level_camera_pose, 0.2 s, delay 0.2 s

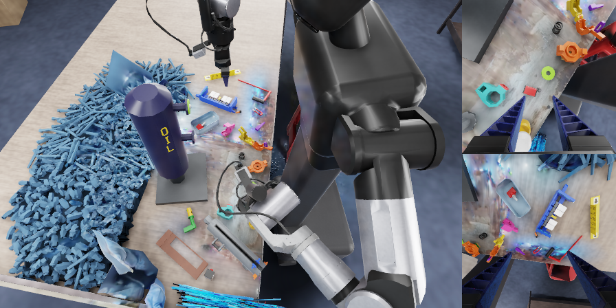R -20 680 787, 0 100 0, -5 0 100, 103. L 74 822 346, -10 85 52, 88 -17 45, 52. Camera 887, 0 85 53, 100 0 0
R495670447500600500495500600103 L518706337490585552588483545052

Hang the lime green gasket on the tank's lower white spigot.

L521709342488581558595492531052
